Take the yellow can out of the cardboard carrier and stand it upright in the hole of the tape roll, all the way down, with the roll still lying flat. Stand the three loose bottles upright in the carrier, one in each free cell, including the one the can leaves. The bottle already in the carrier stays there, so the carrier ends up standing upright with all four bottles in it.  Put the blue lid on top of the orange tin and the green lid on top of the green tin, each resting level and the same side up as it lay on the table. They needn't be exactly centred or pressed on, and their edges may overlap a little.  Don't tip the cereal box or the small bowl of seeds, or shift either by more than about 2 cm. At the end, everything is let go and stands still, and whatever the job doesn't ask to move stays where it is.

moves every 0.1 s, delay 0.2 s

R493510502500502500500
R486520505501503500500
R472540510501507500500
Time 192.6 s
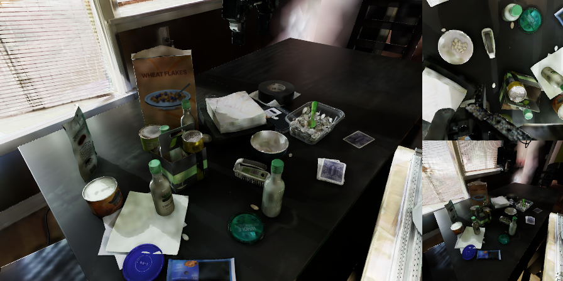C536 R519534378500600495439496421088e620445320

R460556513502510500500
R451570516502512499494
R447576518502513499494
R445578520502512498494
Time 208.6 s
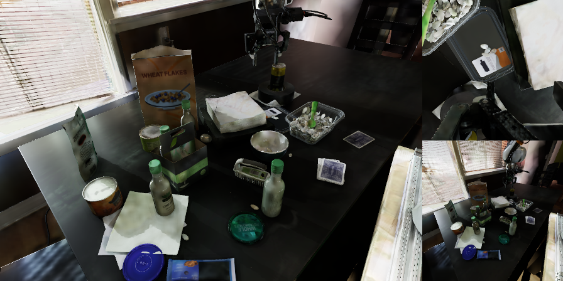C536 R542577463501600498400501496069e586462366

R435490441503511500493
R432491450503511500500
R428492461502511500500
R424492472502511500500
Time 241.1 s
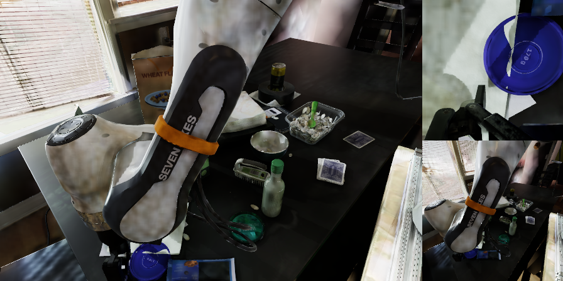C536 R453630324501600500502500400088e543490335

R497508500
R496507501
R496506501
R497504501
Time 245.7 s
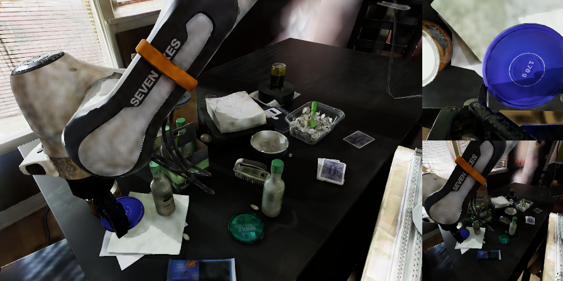C536 R443610336499600499577500436082e547485344

R488487546501445499490
R492491544501446499490
R494501532501453499490
R494509522501459499490
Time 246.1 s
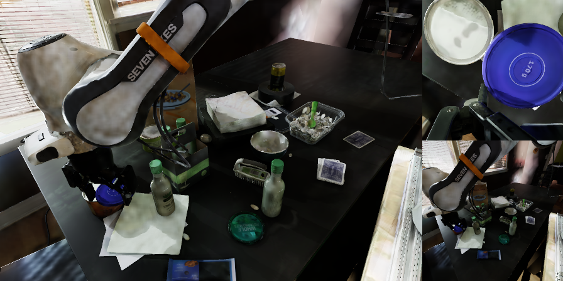C536 R440607348499600499599501489082e548488351

R493508512501474499490
R492504507501486499490
R491498507501494499490
R491494508
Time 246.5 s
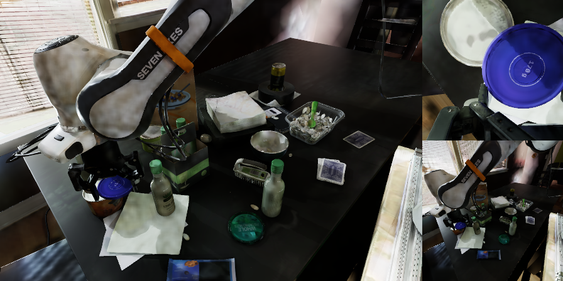C536 R441610353500600499596500528082e548491356

R491493509
R492493509
R494494508
R496497505
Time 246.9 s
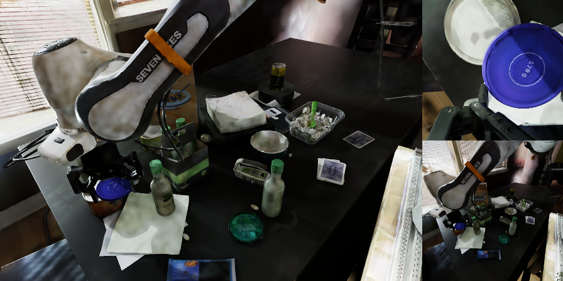C536 R440610353500600499595500532082e548492356

R498499503
hold
hold
hold
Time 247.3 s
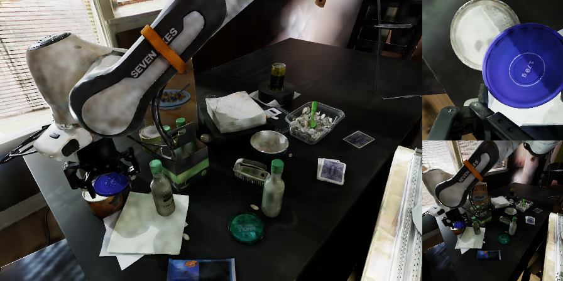C536 R439609355501600500595499531082e547493357

hold
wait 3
R490500503
R480501506
R471506508
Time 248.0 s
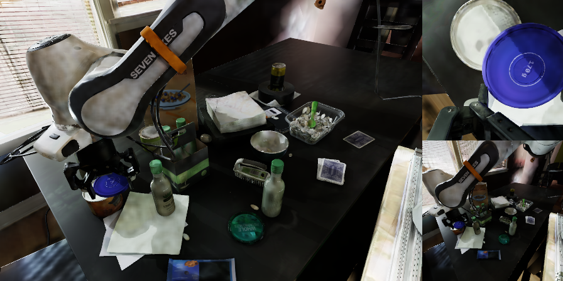C536 R438609355501600500595499531082e547494357

R465512507
R470518504
R475522502
R483523501
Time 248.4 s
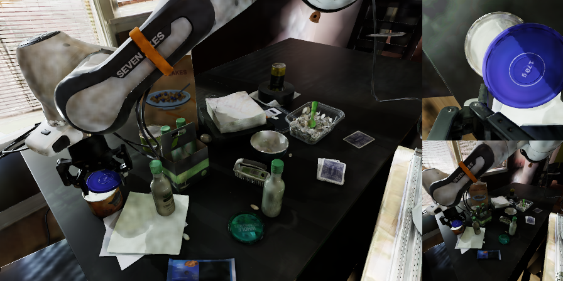C536 R433609357501600500595499531082e544500356

R487521501
R491514501
R493508501
R494503501
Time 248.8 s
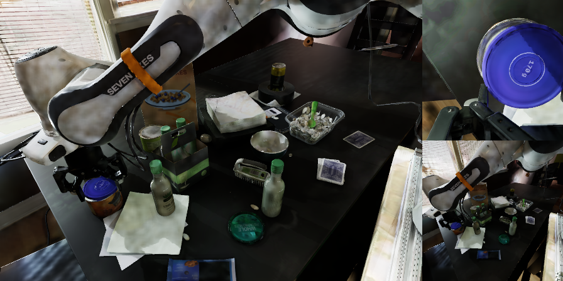C536 R429615358501600499595499531082e541508354

R495500501
R496500500
R497501499
R499502498
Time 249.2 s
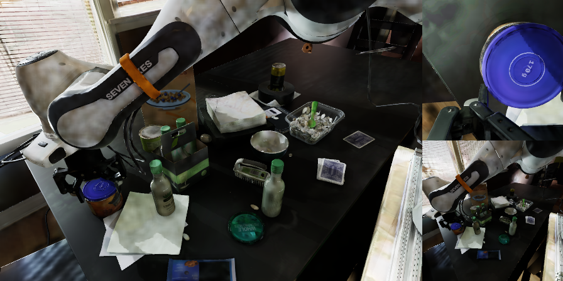C536 R428616358501600499595500531082e540510354

R500502499
hold
hold
hold
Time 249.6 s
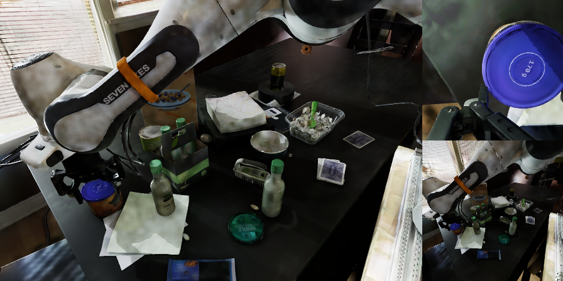C536 R427617358501600501595499532082e540510352

hold
hold
R500499499499500500514
R501499499499500500506
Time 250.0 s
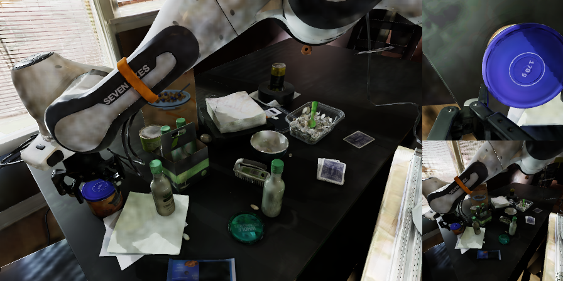C536 R427617358501600501595499532082e540510352

R501499499499500500506
hold
hold
hold
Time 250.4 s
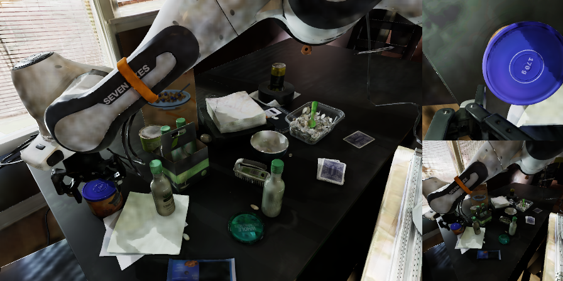C536 R427617358501600501595499532088e540510353

R502490496
R503482492
R505467493500500500495
R509454495500500500495
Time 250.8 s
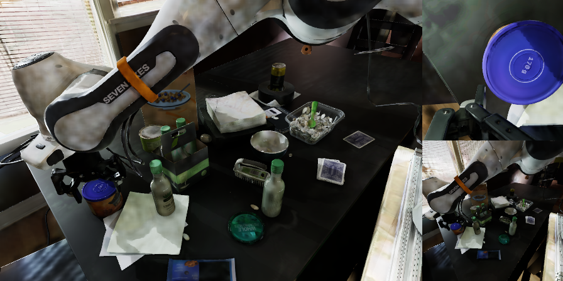C536 R427616358501600500595499531088e540510353

R525441498500498499488
R540433501501496499492
R559434503501494498487
R574438504502492497494
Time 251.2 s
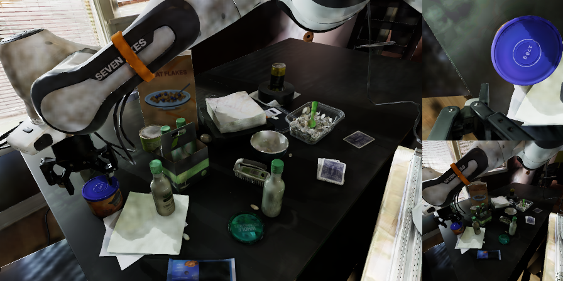C536 R426605356498600499595502532078e543503353

R586448504502492497489
R593456504503492498495
R589471504503492499489
R583483504503491500494
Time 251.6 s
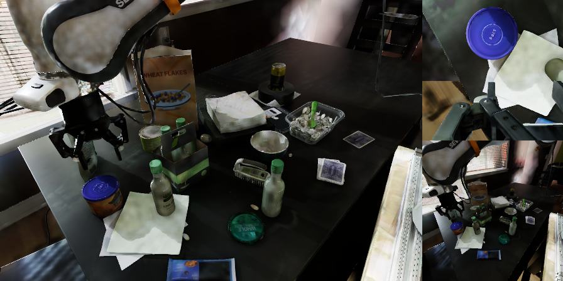C536 R440586358500600497592501538065e554483357

R564500502503493501494
R546511500503496501500
R528512499503498501500
R516507497
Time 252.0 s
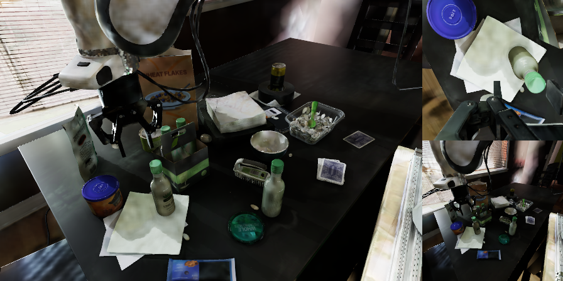C536 R460581359502600498589500545056e568468357

R508501499502499502500
R505498502502500503500
R504496503503500503500
R505496503503500502500
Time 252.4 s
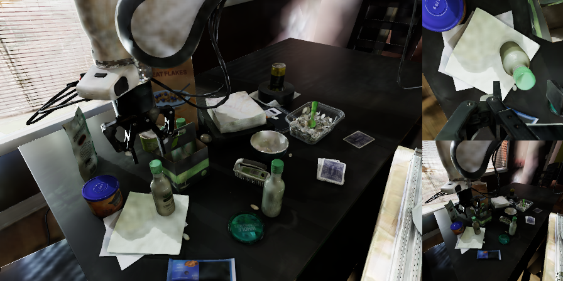C536 R464584358503600498589499546056e570466356

R505496502
R504497502
R502499502
hold
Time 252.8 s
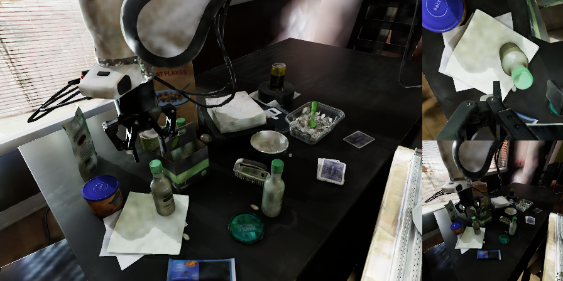C536 R465584358501600499589500546056e571465356

R499502501
R498502500
R498502500
R498501499
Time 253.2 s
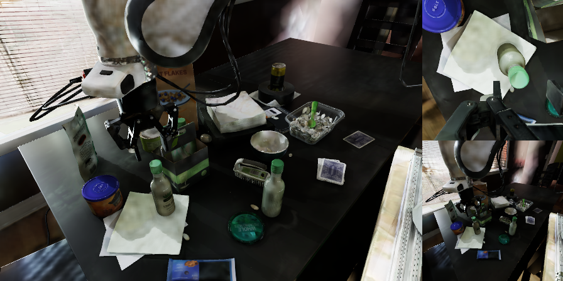C536 R466583359501600500589499546056e572464355

R498501499
R498501499
R498501499
R498501499
R498512499
R498522499
R499530499
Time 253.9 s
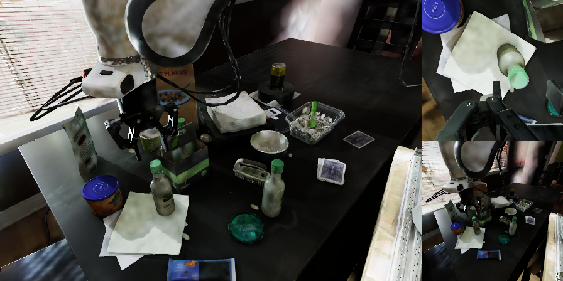C536 R466583359501600500589499546056e572464355

R499534499
R500532499
R500529499
R499520500
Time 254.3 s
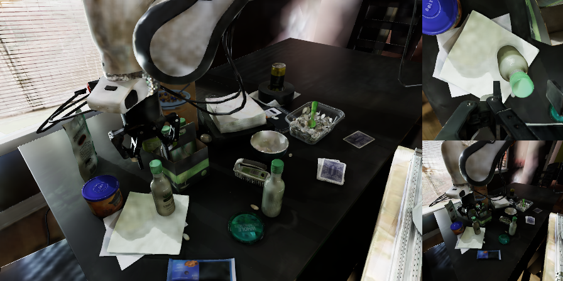C536 R466590359501600501589499546056e570466356

R499511500
R498505500
R498501501
R498501501500500501460
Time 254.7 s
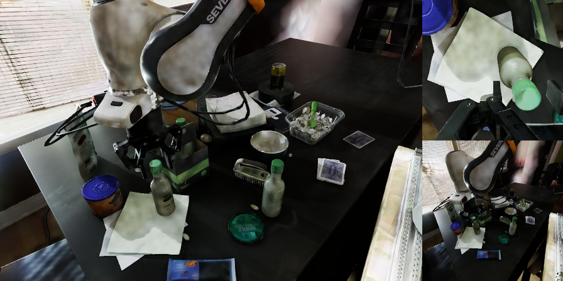C536 R466596358501600500589499546056e567469358

R499501501500500501460
R499501501500500500460
R500501501500500500460
R500501500500500500465
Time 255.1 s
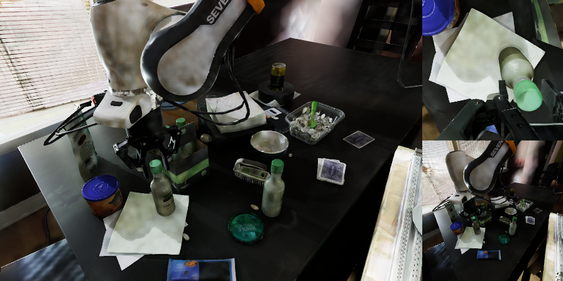C536 R466596359500600500589500546040e567469358

R500501500500500500473
R500501500500500500474
R500489500500499500474
R500478500
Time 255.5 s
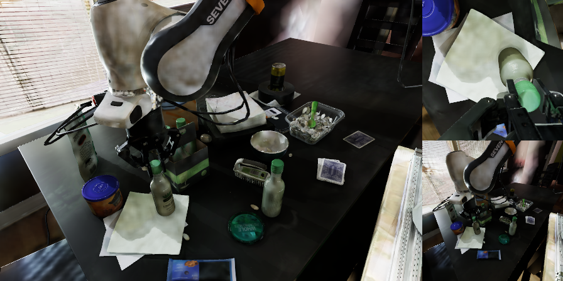C536 R466596359500600500589500546026e568468358

R500455500500497500490
R501433501500495500490
R506413506499492499490
R511403512499491498490
R519406526499490498490
R525414536499489498490
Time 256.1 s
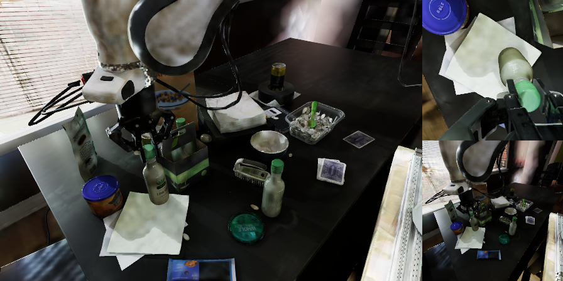C536 R464582360499600501587501549026e572464355

R530433545498489498490
R531448548497491498490
R527465539497492498490
R521475527496492498490
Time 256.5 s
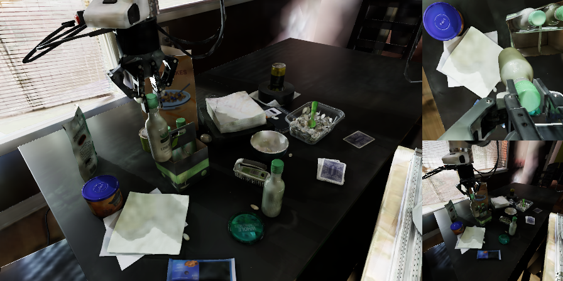C536 R469559373499600503582499557026e582456350

R514483510496493499490
R508486499496495499490
R506487493496497499490
R505487492496497499490
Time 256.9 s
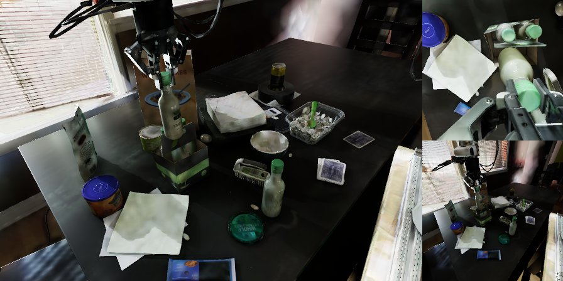C536 R474555384499600504579498561026e586454350

R505487492496497499490
R505487492496498499490
R504488494497498499490
R503491497
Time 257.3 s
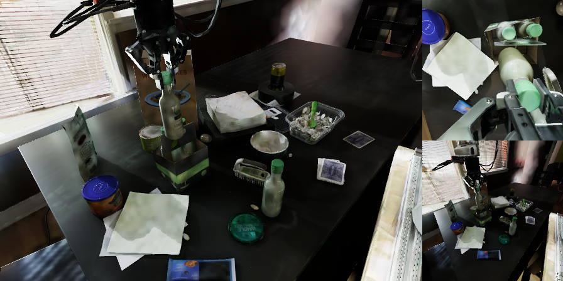C536 R474554383500600502578499562026e586454350

R502496499
hold
R500502501
R499502501
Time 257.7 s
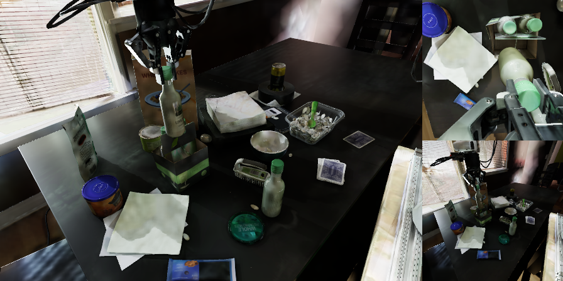C536 R475551382500600500577500563026e587453349

R499502500
R499502499
R499502499
R499502499
R499502499
R499502500
R499502500
R499502500
hold
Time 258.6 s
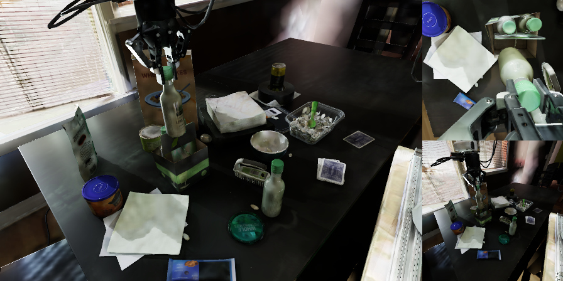C536 R475551382501600500577500563026e587454349

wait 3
R497509502500502501490
R495518503500504501490
R493526506500504501490
R491530509501503501490
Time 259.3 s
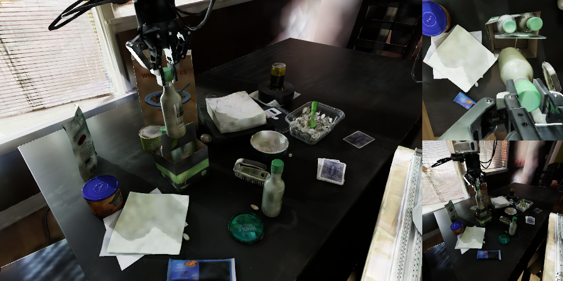C536 R475552382501600499577500563026e586454350

R492532511502502501490
R492531511503501501490
R494528508504501500490
R495526506504501500490
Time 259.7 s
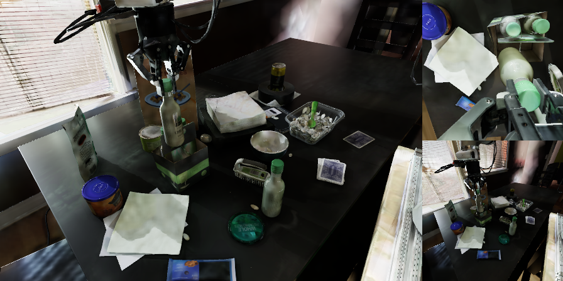C536 R474559383500600496579502562026e584456354

R497524504504501500490
R497524504504501501490
R499524505505501501490
R499524505505501500490
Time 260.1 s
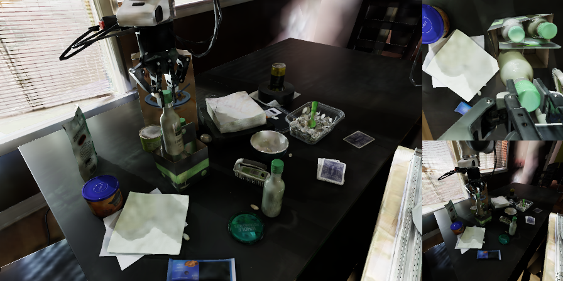C536 R473566383500600496579502562026e582459357

R500530504505501500490
R500539503504501500490
R501554502504501500490
R503568501503500500490
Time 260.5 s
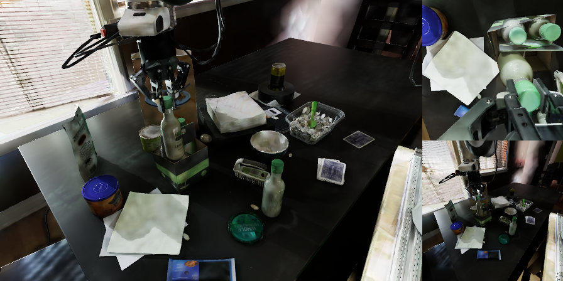C536 R472569383500600497579502561026e581460358

R505581499
R508594496
R507587494
R503558496
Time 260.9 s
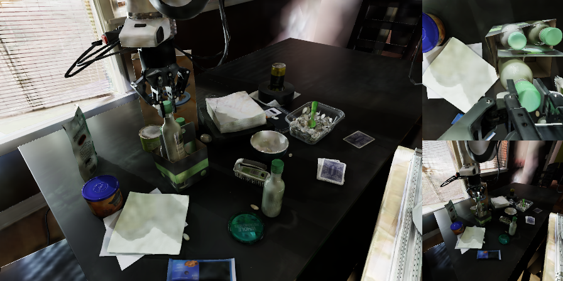C536 R473577384500600500579500561026e579461359

R500527499
R499508500504501501490
R500500500504500500490
R500500501504500500490
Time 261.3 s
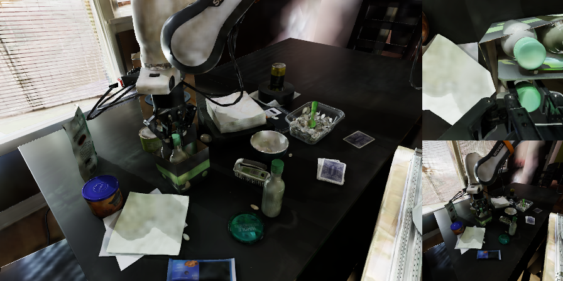C536 R474596383500600496579502561026e574469366

R500500501504500500490
R501501502504500500490
R501500502504500500490
R501500502503500500490
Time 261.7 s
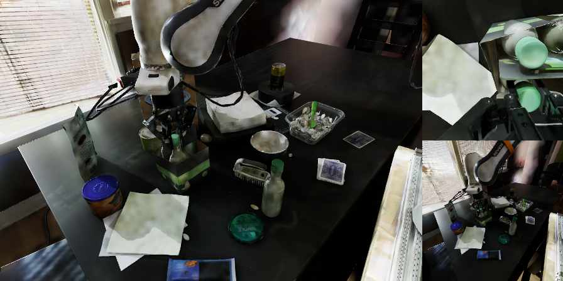C536 R474596382500600497579502561026e574469366

R502500502502500501514
R503500502501500501514
R503500502501500501514
R504500501500500500508
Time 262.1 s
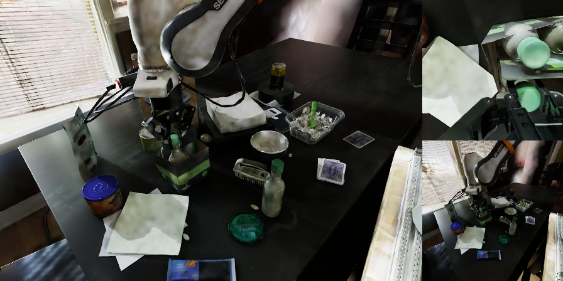C536 R473596383500600499579500561029e573468365

R504501498
R503501497
R502501498
hold
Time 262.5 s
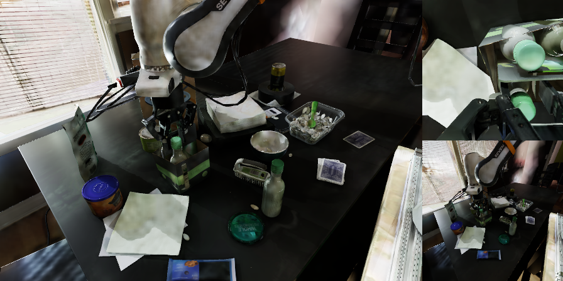C536 R474596383499600500579500561040e574468364

hold
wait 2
R499489499
R499479499
R503466497499502500500
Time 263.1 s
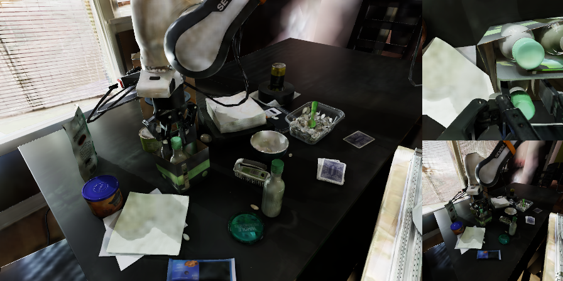C536 R474596383500600500579500561040e574467364

R508457495499504499500
R529457485499507498505
R549460476499509497505
R570472468499510497506
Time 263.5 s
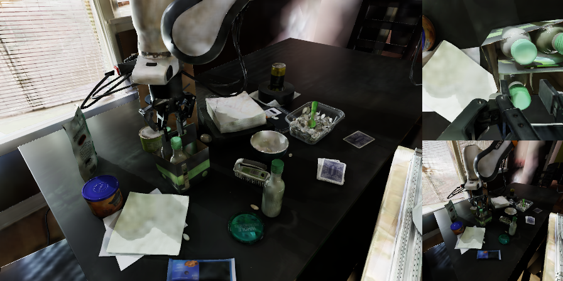C536 R473588383497600501581502559041e577464361

R583482464500510497500
R589490463501510498505
R590494465502509499500
R589496466503508500500
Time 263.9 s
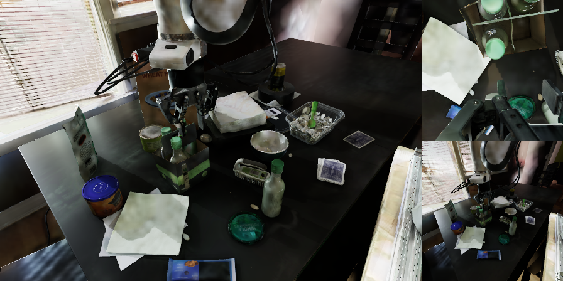C536 R490580374500600498587501550047e588453348

R586495468504507501500
R578495471505506502500
R570496472505506502500
R551498478504505503505
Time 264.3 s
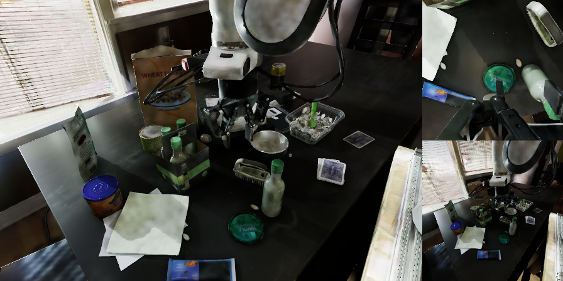C536 R516582363502600496592499540051e600447325

R534501484503505503505
R514500490501502504500
R501498493500500503500
R492496493498499503500
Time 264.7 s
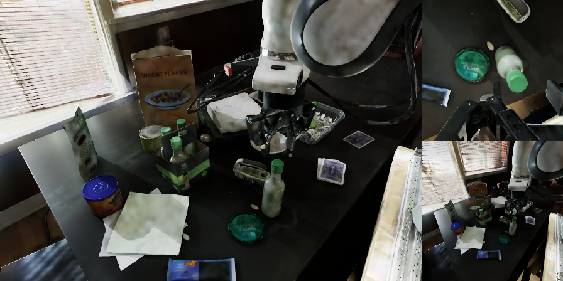C536 R534584358503600501595497532056e611447307

R488495492498498503500
R487495492497498503500
R487495492497498503500
R489496493498498502500
